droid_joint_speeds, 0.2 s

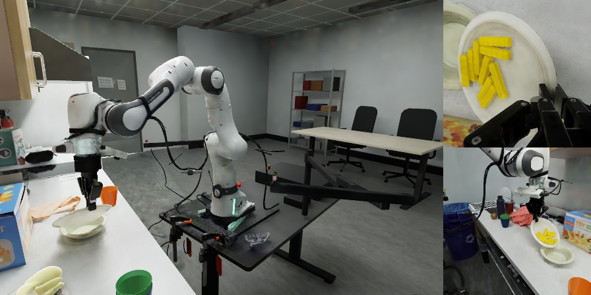R joints -8 11 7 -110 1 124 -3, 614 -1 356, 5 4 -100, -3 100 4, 11. Camera 869 803 707, -71 -67 -22, -69 73 0

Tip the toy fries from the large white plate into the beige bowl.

[-0.07, -0.02, -0.01, 0.00, 0.20, -0.03, -0.18, 1.00]
